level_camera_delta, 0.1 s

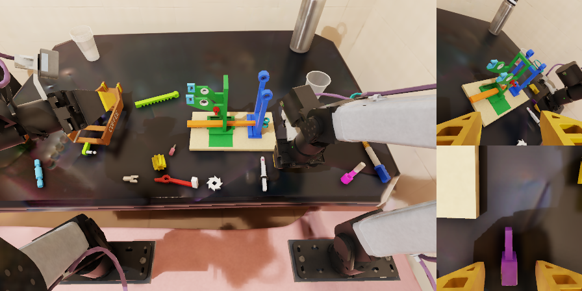R 190 532 319, 0 97 26, 100 -1 5, 36. L -212 313 325, 76 18 63, 61 -55 -57, 41. Camera 547, 0 82 57, 100 0 0

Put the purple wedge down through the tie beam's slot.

R500500500500500500495 L500500500500500500501
